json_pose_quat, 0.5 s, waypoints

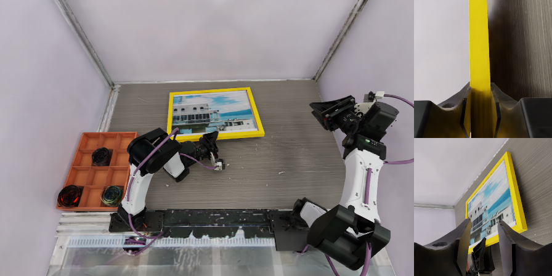R 328 -352 282, 94 20 -29, -16 -51 -85, 34. L 353 -11 64, 57 -81 -13, -20 2 -98, 21. Camera -115 14 859, 50 2 -87, 0 -100 -2
{"right": {"position": [0.328, -0.352, 0.282], "rotation": [0.360, -0.727, 0.342, -0.475], "gripper": 0.034}, "left": {"position": [0.353, -0.011, 0.064], "rotation": [0.149, -0.280, 0.697, -0.643], "gripper": 0.021}}

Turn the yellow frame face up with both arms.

{"right": {"rotation": [0.360, -0.727, 0.343, -0.474]}, "left": {"position": [0.353, -0.012, 0.063], "rotation": [0.144, -0.284, 0.697, -0.642], "gripper": 0.017}}
